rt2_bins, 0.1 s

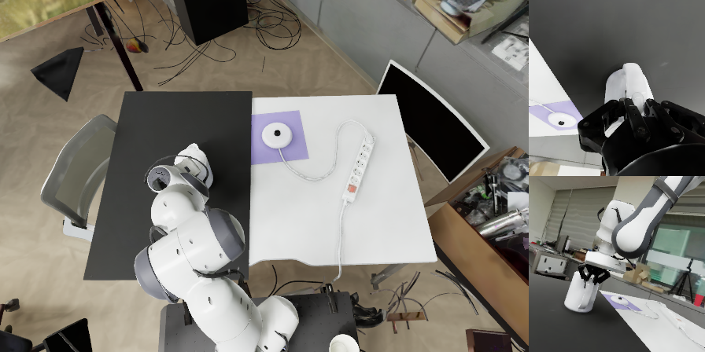R 572 227 141, 40 -6 -92, 17 99 0, 19. Camera -34 -22 1359, 45 -3 -89, -6 -100 0

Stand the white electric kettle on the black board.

0 128 128 128 128 128 128 87
